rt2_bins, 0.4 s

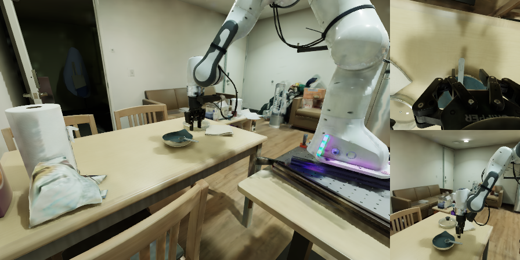R 540 182 122, -2 2 -100, -18 98 3, 57. Camera -137 706 406, 75 -58 -33, -61 -79 0

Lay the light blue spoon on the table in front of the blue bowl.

0 133 128 120 128 128 129 88
